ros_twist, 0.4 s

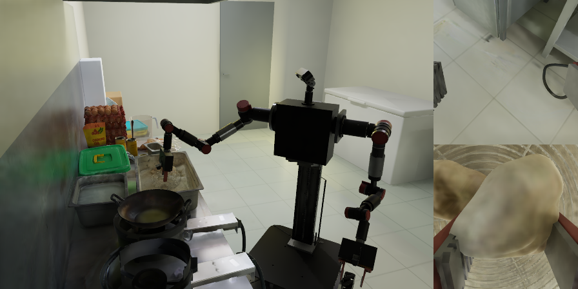R 505 -636 98, 10 -9 -99, -61 -79 1, 34. L 554 391 -92, 75 1 -66, 1 -100 0, 70. Base. Head -56 41. Camera 1766 476 901, -80 -49 -34, -52 85 0

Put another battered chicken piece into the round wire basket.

right_twist: {linear: {x: 0.001, y: -0.001, z: -0.028}, angular: {x: 0.00, y: -0.01, z: 0.00}}
right_gripper: {position: 0.049}
left_twist: {linear: {x: 0.000, y: 0.000, z: 0.000}, angular: {x: 0.00, y: 0.00, z: 0.00}}
left_gripper: {position: 0.070}
cmd_vel: {linear: {x: 0.000, y: 0.000}, angular: {z: 0.000}}
head: {pan: 0.00, tilt: 0.00}
